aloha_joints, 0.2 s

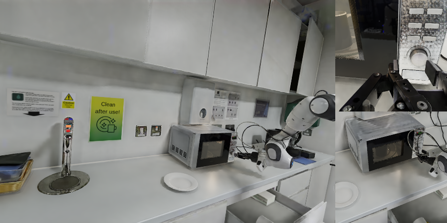R joints -6 9 -12 -139 146 128 21, 628 -122 96, 97 13 -19, 13 -99 -2, 47. Camera -116 964 474, 86 -51 -9, -50 -86 11
[-0.113, 0.151, -0.207, -2.432, 2.554, 2.242, 0.362, 0.53]

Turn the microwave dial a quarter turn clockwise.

[-0.124, 0.233, -0.211, -2.424, 2.662, 2.100, 0.280, 0.68]
